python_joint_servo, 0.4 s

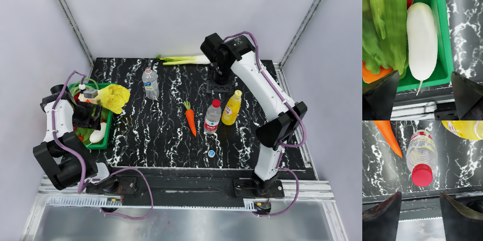R joints 34 106 123 -94 11 40, 287 -121 268, 29 -4 -96, -11 -99 1, 49. L joints 29 74 57 -55 15 37, 224 404 132, 39 -9 -92, -17 -98 2, 65. Camera -198 8 884, 52 1 -85, 2 -100 0
right.servo_j([0.599, 1.858, 2.140, -1.638, 0.194, 0.690])
right.gripper.move(0.049)
left.servo_j([0.509, 1.285, 0.987, -0.965, 0.267, 0.643])
left.gripper.move(0.065)

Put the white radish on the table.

right.gripper.move(0.050)
left.servo_j([0.506, 1.346, 1.012, -0.993, 0.244, 0.629])
